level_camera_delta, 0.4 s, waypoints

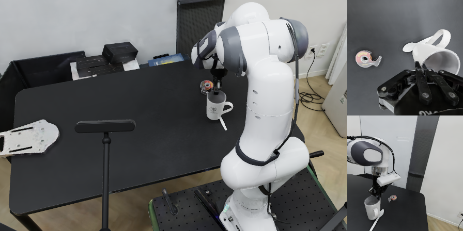R 195 1032 984, 0 100 -5, -6 -5 -100, 6. Camera 1183, 0 77 63, 100 0 0

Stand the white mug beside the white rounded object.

R609489512498439501494
